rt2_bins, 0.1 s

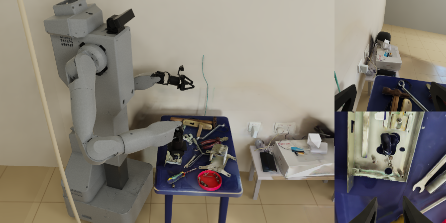R 478 -150 65, -2 8 -100, 94 35 1, 31. L 434 308 271, 94 27 -21, 31 -93 19, 89. Camera 860 -1457 1302, -26 78 -56, 95 32 0

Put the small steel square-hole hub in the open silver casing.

0 130 117 128 133 129 128 166 128 128 128 128 128 128 3
